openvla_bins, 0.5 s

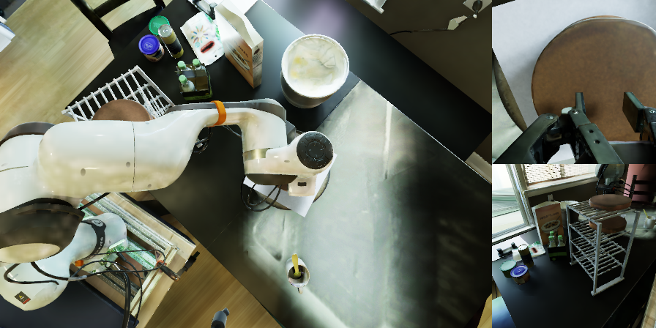R 145 11 766, 5 10 99, 69 -72 4, 44. Camera 968, -4 -11 -99

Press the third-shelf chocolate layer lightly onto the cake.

128 128 127 128 128 128 128
